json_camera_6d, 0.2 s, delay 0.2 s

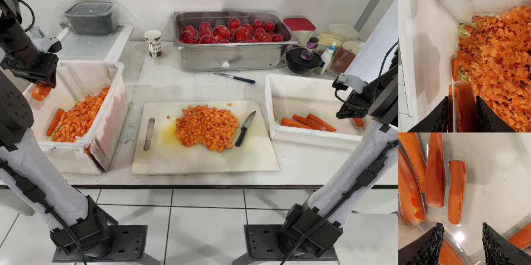R 471 -68 648, -19 42 89, 67 -61 43, 44. L -423 -138 552, -20 39 90, 98 15 16, 29. Camera 562, 1 -61 -79
{"right": {"position": [0.471, -0.068, 0.648], "rotation": [-0.719, -0.675, 0.165, 0.669, -0.607, 0.428], "gripper": 0.044}, "left": {"position": [-0.423, -0.138, 0.552], "rotation": [0.070, -0.907, 0.414, 0.977, 0.147, 0.157], "gripper": 0.029}}

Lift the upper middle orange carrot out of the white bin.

{"right": {"position": [0.465, -0.057, 0.650], "rotation": [-0.714, -0.678, 0.174, 0.665, -0.581, 0.469], "gripper": 0.043}, "left": {"position": [-0.443, -0.125, 0.580], "rotation": [0.088, -0.898, 0.432, 0.968, 0.180, 0.177], "gripper": 0.000}}
